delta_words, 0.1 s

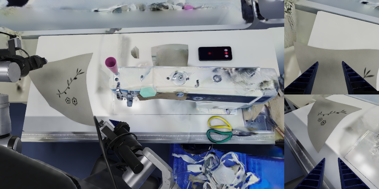R -201 796 85, -61 55 57, 69 1 73, 32. L -528 765 369, -7 83 55, 97 -6 23, 58. Camera 861, -6 96 26, 100 7 0

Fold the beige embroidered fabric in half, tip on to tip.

R left 31 down 7 away 11 ccw 1 close 8 L left 16 down 12 near 1 tipnear 2 ccw 4 tipright 1 close 4
